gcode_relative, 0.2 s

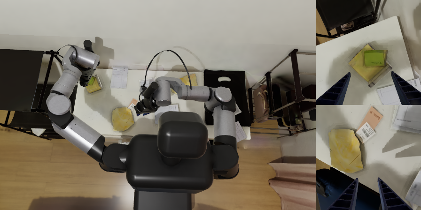R 247 143 78, -9 42 -90, 24 -87 -43, 38. L 442 442 97, 8 24 -97, 95 -32 0, 79. Camera -40 56 1189, 30 0 -96, 3 -100 1

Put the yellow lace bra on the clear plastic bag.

T1 G91 G1 X0.3 Y15.3 Z-4.0 A-1.4 B0.1 C0.9 S37.6
T2 G91 G1 X0.0 Y0.0 Z0.0 A0.0 B0.0 C0.0 S80.5
